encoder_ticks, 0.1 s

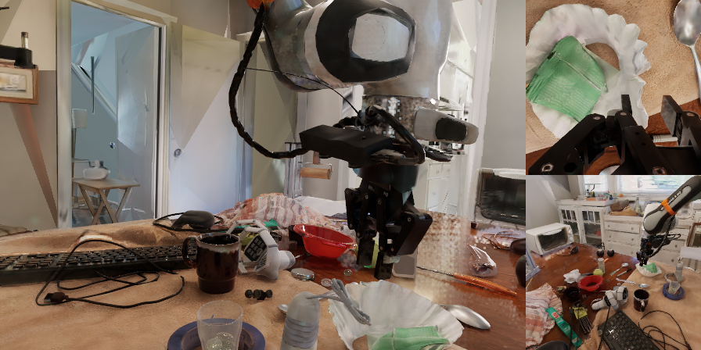R joints -16 26 -1 -113 10 140 -4, 598 -157 95, 4 11 -99, 35 93 11, 31. Camera 173 -394 249, 67 73 -9, 74 -67 4
1867,2349,2040,766,2157,3639,2005,31

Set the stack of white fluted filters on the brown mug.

1865,2355,2041,774,2161,3635,2002,32
